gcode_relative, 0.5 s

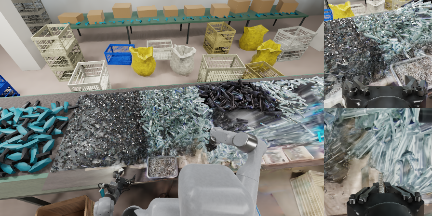R 554 -291 43, 0 0 -100, 1 -100 0, 9. L 309 328 192, 80 -21 -56, -26 -96 -2, 88. Camera -48 77 1264, 67 3 -74, 4 -100 -1

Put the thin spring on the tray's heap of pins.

T1 G91 G1 X-18.3 Y38.3 Z0.0 A0.0 B0.0 C1.5 S0.0
